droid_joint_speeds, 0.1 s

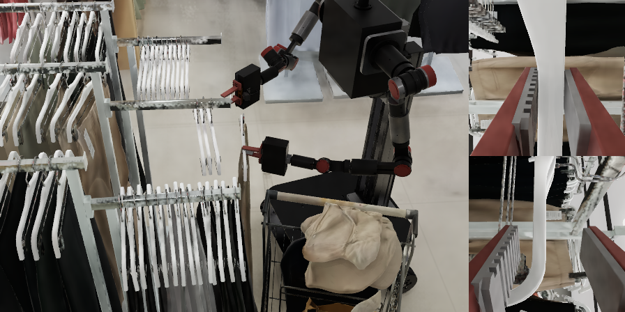R joints 139 -112 -125 -72 -21 37 -59, 611 110 1190, 89 45 0, 0 0 100, 33. L joints -77 -84 120 -96 39 -9 53, 545 150 970, 80 -59 0, 0 0 -100, 13. Torso joints 647. Base. Head 0 32. Camera 1113 1709 2384, -24 -72 -66, -95 32 0

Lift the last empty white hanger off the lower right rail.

[-0.52, 0.28, 0.04, -0.92, -0.25, 0.39, -0.09, 0.53, 0.00, 0.00, 0.00, 0.00, 0.00, 0.00, 0.00, 1.00, 0.000, 0.000, 0.000, 0.00, 0.00, 0.00]
